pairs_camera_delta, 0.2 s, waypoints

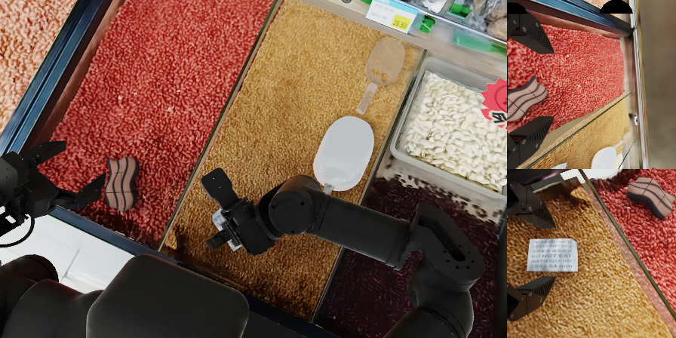R -49 133 1072, -21 15 97, 80 -54 26, 90. L -349 -25 992, 49 -49 73, 79 59 -14, 108. Camera 1083, 0 -26 -97

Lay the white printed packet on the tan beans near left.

R: position x=+7 y=-14 z=-41 rotation rx=+0.4 ry=-0.2 rz=+0.1 grip=+18
